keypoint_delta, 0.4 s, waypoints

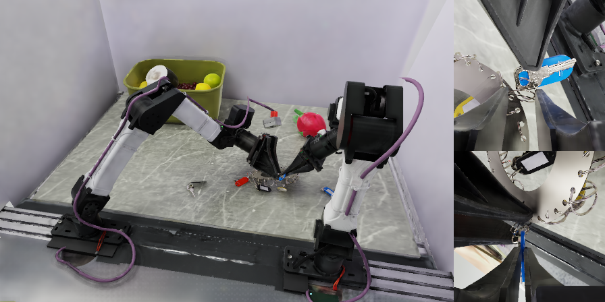R 175 601 661, -65 75 16, 62 64 -46, 4. L 145 617 670, 77 10 -63, -50 -52 -69, 23. Camera 705, 0 62 78, 100 0 0

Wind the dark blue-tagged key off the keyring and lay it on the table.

R500499501499500496494495500 L497504500509508510497498495
